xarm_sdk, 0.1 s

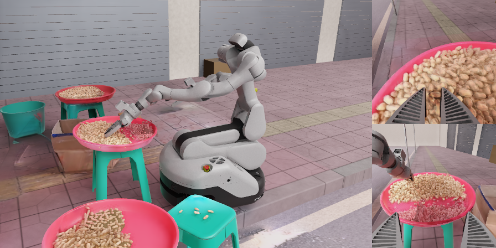R 359 -247 622, 93 3 -35, 4 -100 1, 119. L 794 -79 519, 78 -7 -62, -8 -100 0, 27. Camera 956 1752 1231, -32 -88 -34, -94 34 0
right.set_servo_cartesian([358.8, -247.3, 621.7, 178.9, -69.3, 3.3])
right.set_gripper_position(844)
left.set_servo_cartesian([794.2, -78.6, 519.1, 179.5, -51.5, -4.4])
left.set_gripper_position(191)

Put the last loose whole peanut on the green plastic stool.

left.set_servo_cartesian([796.1, -79.7, 518.2, 179.6, -52.0, -4.4])
left.set_gripper_position(188)
